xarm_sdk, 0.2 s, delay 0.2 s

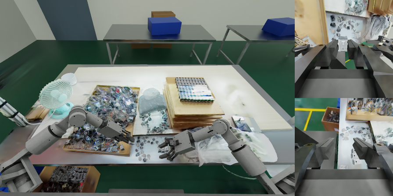R 408 -84 115, 0 66 -75, 100 2 1, 47. L 467 100 128, -1 -62 -78, -3 -78 62, 21. Base. Camera 105 2 851, 71 0 -71, 1 -100 1
right.set_servo_cartesian([407.7, -83.9, 114.9, 178.9, -41.4, 91.6])
right.set_gripper_position(533)
left.set_servo_cartesian([466.9, 100.1, 127.7, 141.4, -0.7, -1.7])
left.set_gripper_position(239)
base.move(0.0, 0.0, 0.0)

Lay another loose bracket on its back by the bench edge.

right.set_servo_cartesian([408.6, -69.3, 125.9, 178.3, -52.4, 92.2])
right.set_gripper_position(553)
left.set_servo_cartesian([453.6, 87.0, 139.3, 130.2, -0.8, -1.3])
left.set_gripper_position(181)
